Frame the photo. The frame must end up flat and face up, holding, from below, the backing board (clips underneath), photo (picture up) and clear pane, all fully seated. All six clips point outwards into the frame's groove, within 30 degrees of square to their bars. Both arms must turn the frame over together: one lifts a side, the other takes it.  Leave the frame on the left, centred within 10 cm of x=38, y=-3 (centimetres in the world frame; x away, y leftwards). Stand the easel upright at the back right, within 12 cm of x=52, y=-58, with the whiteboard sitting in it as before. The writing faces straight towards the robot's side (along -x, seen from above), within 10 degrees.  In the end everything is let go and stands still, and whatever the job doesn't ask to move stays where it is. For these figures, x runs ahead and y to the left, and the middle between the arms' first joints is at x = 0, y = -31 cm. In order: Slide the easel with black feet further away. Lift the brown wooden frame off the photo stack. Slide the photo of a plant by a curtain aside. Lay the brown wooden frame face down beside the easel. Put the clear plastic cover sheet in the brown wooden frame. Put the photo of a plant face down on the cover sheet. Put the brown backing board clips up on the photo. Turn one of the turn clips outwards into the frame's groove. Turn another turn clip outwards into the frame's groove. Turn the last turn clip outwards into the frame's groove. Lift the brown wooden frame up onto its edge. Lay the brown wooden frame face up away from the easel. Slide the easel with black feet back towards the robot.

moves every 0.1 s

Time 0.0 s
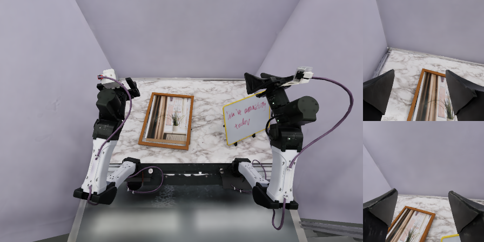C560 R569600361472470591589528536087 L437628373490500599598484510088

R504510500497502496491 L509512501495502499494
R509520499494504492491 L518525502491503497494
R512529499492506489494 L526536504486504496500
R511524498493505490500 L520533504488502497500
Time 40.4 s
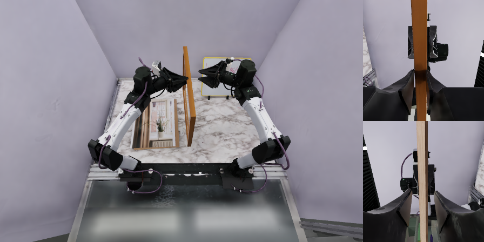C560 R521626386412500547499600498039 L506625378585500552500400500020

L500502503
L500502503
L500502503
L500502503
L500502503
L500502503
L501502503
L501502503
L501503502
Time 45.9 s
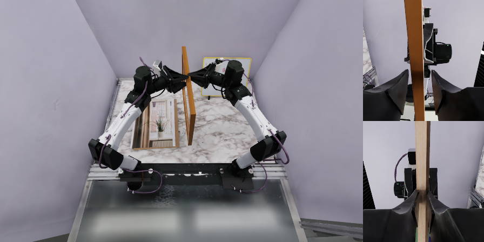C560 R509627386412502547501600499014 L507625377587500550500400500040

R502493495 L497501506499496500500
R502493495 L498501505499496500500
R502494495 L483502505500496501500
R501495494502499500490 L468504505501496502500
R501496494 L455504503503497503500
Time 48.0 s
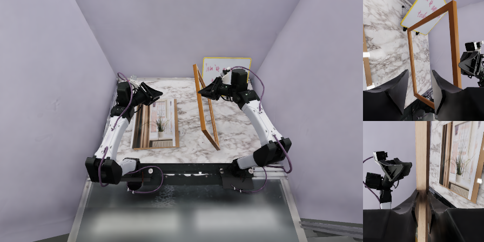C560 R525655383421536550543590502014 L470661384559528575549413493040

R511532494498499479490 L466538506500492519500
R510536496497499478490 L465539506499493520500
R507544496496499477490 L465538506499493521500
R505548495494499477490 L466535505499494520500
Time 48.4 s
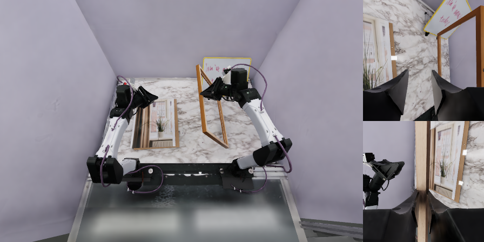C560 R528659383429546554557582505014 L462671386549537579565424496040

R506552495494499476490 L465539506497494520500
R508553495494500476490 L464542506496494521500
R508550496495500477490 L466541506495495520500
R509554495495500477490 L465545507494495521500
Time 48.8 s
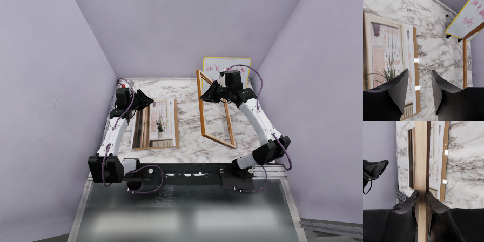C560 R528667383439557555571571505014 L454681388537545581578437499040

R509560495494499475490 L464546507493496521500
R510563494493500476490 L465543506493496520500
R510570493492500474490 L464543506492497520500
R512575492492500473490 L464543505492498520500
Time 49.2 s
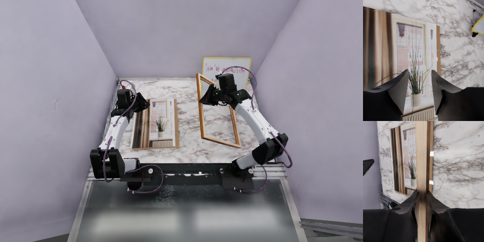C560 R529676383449566556581558505014 L446692390526555579588453503040

R512571492493500474490 L466541504492498519500
R512572493494500474490 L465543504491498519500
R513571495495501474490 L464542505491499520500
R513567496496501475490 L465538506491499518500
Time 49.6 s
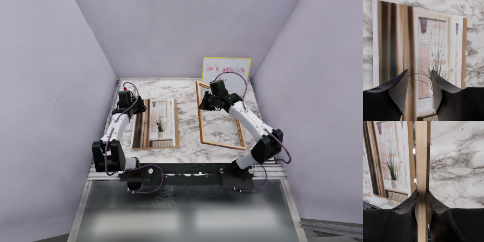C560 R529691382462575555590543503014 L438704391516565574595470506040

R513569495496500475490 L465537506491500518500
R513570493495500475490 L465536505491500518500
R513571491495499475490 L465534506492501518500
R514572492495500475490 L467534507491501516500
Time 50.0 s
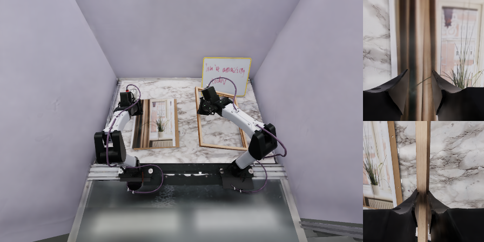C560 R528705382473580554595530503014 L431715392506574567599486506040

R515573493496500475490 L469534507491501514500
R517570495497500476490 L471532507491500512500
R518556494497500479490 L477520507494500509500
R520550491496500481490 L482507508498499506500
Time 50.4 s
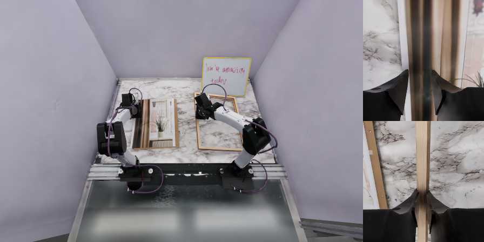C560 R527718383483582554598519503014 L425727391500581559600497504040

R521545488496500483490 L487496509501498504500
R522546486494499483490 L489493510503498502500
R523548482493499483490 L490493509503498501500
R522545483492499484490 L491493509502498501500
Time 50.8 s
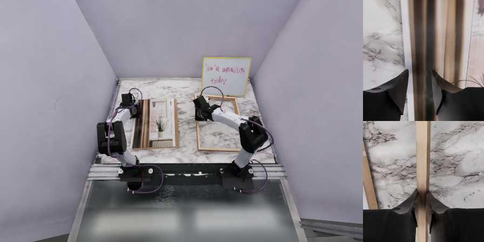C560 R528725383488583555599513502014 L424726392498580560600499504040

R520540483493499486490 L493494508
R518536484494499487490 L497497505
R518535484494499488490
R517533484494499489490 L500504497
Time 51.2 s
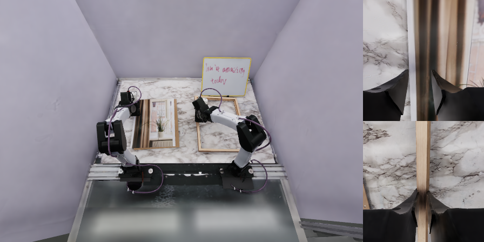C560 R529728383490583555599510502014 L422724395497579561600500505040

R517533484493499489490 L500503497
R517534483493499489490 L500503497
R516533483492499490490 L500502497
R516531482492499490490 L500502497
